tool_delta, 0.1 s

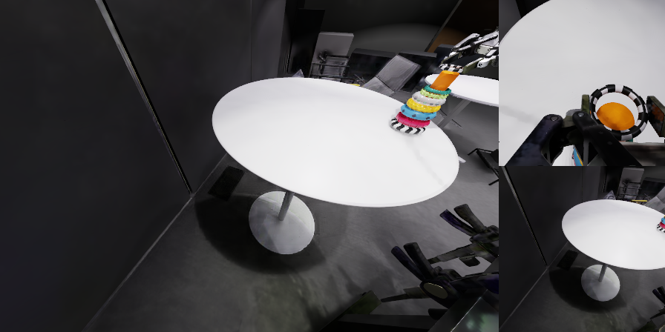R 597 118 520, -82 56 -11, -12 1 99, 59. Camera 328, 1 73 69, 100 -1 0

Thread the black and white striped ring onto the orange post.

R504498494499498499486
